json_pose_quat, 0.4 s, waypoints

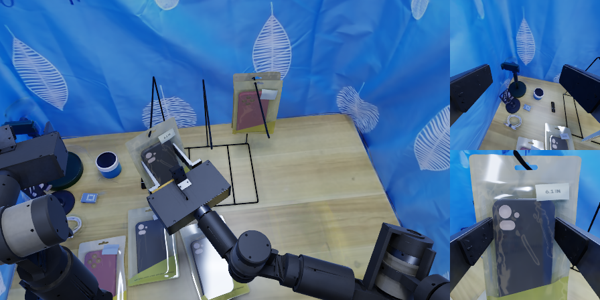R 514 143 227, 81 59 3, 59 -81 0, 72. L 475 376 364, 86 31 -42, 34 -94 1, 86. Camera 78 4 867, 58 -1 -81, -1 -100 0
{"right": {"position": [0.514, 0.143, 0.227], "rotation": [0.222, -0.661, -0.216, -0.683], "gripper": 0.072}, "left": {"position": [0.475, 0.376, 0.364], "rotation": [0.090, -0.829, -0.147, -0.532], "gripper": 0.086}}

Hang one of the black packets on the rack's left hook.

{"right": {"position": [0.544, 0.143, 0.225], "rotation": [0.222, -0.660, -0.216, -0.685], "gripper": 0.061}, "left": {"position": [0.475, 0.375, 0.364]}}
